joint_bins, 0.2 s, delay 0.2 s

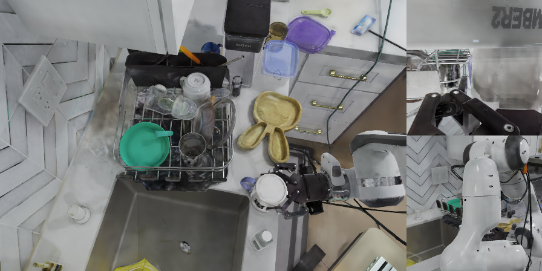R joints 9 14 -43 -151 94 83 -162, 452 4 54, 58 81 -6, -81 58 0, 87. Camera 400 266 814, 34 -30 -89, -65 -76 1

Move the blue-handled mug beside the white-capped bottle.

128 127 128 128 128 129 128 255
